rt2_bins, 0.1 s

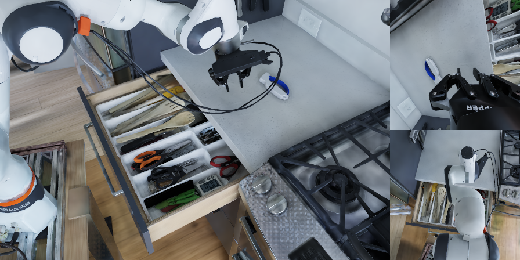R 674 205 89, 24 1 -97, -97 3 -24, 43. Camera 376 -559 798, 14 64 -75, 98 -21 0

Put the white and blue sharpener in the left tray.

0 139 131 128 128 126 136 131
